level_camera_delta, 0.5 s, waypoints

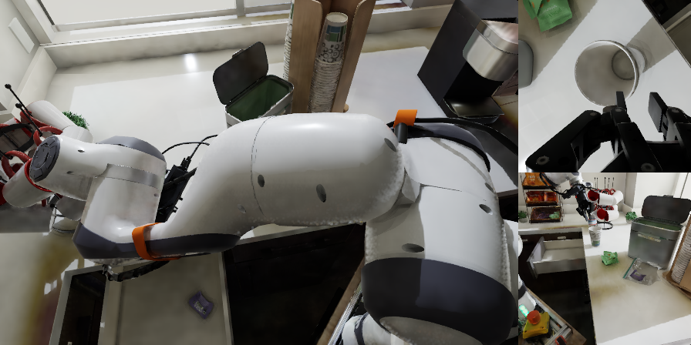R -211 612 350, 26 91 31, -44 40 -80, 29. Camera 789, -1 81 59, 100 1 0

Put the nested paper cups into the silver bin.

R502517501493520516501
